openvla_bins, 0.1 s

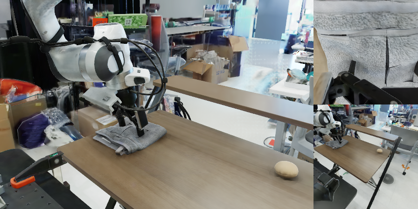R -81 87 879, 14 87 47, -71 -24 67, 89. Camera 400, 0 -94 -35

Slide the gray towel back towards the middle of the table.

134 126 134 128 128 128 255
